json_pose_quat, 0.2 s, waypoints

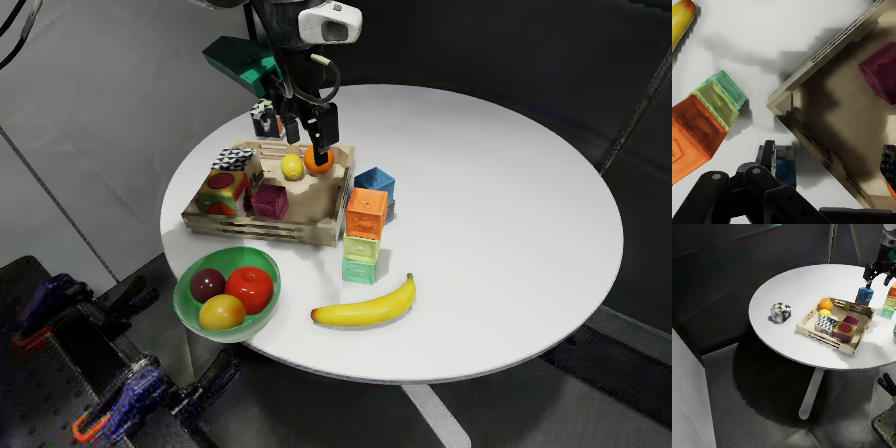R 564 -68 190, 1 1 -100, 26 97 1, 77. Camera 214 -417 498, 55 47 -69, 62 -79 -4
{"arm": {"position": [0.564, -0.068, 0.190], "rotation": [0.007, 0.131, 0.991, 0.004], "gripper": 0.077}}

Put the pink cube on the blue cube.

{"arm": {"position": [0.554, -0.028, 0.192], "rotation": [0.003, 0.259, 0.966, 0.002], "gripper": 0.076}}
